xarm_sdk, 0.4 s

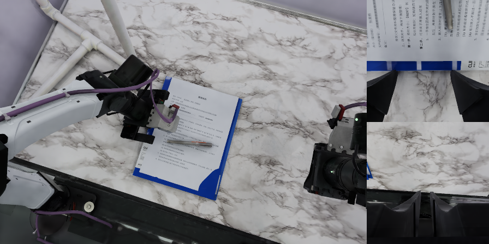R 218 -285 161, 16 1 -99, 12 -99 1, 18. L 271 133 31, 0 -50 -86, -100 -1 0, 90. Camera 129 -11 748, 23 7 -97, 29 -96 0
right.set_servo_cartesian([218.5, -285.2, 161.5, 179.7, -9.3, 6.7])
right.set_gripper_position(172)
left.set_servo_cartesian([270.7, 133.4, 31.4, 179.8, -30.2, -89.6])
left.set_gripper_position(847)

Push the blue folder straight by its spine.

right.set_servo_cartesian([218.2, -285.3, 161.2, 179.6, -9.3, 6.8])
right.set_gripper_position(168)
left.set_servo_cartesian([256.3, 163.5, 52.5, 178.3, -28.5, -82.4])
left.set_gripper_position(850)
